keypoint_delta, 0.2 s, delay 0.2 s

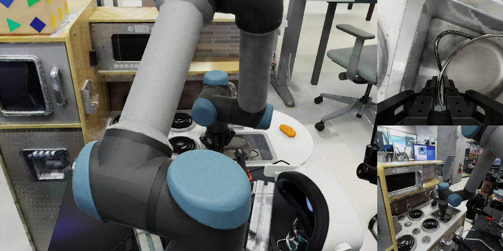R 113 734 959, 8 100 3, 94 -9 34, 7. Camera 726, 1 55 84, 100 -1 0

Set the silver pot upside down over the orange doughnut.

R499430500507500502494501497
